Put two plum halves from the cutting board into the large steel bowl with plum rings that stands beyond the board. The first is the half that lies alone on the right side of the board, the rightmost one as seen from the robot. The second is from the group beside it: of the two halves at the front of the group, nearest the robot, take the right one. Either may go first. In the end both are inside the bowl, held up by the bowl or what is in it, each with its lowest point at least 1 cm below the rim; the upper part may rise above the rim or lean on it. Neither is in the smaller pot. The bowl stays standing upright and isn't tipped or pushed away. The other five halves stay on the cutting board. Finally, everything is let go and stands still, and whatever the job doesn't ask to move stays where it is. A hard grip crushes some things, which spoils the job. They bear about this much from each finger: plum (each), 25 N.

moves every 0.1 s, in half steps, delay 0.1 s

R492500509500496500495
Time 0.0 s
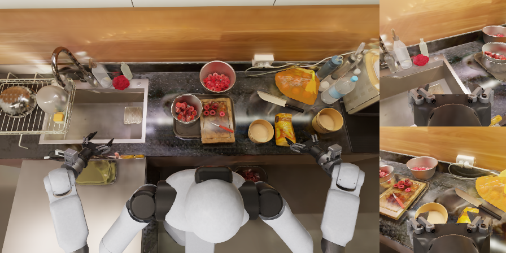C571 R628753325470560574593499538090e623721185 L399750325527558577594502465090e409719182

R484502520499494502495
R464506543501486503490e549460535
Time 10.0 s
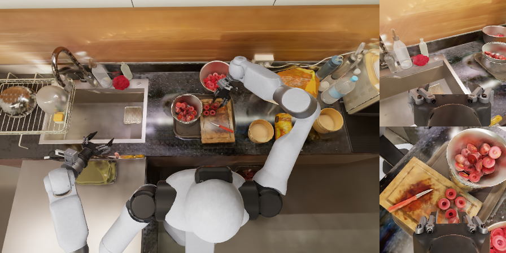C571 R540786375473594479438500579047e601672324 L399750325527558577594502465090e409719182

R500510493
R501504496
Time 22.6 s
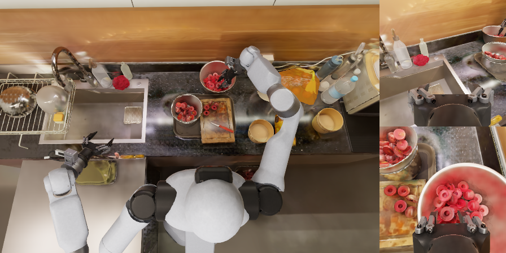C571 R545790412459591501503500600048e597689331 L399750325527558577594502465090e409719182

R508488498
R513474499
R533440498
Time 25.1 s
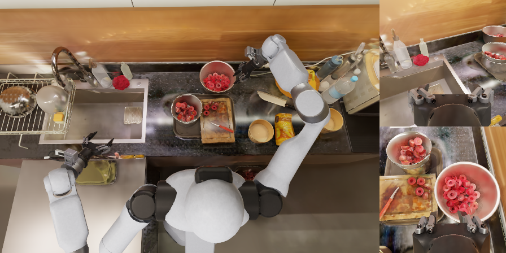C571 R564764406460592501503500600048e610673320 L399750325527558577594502465090e409719182

done
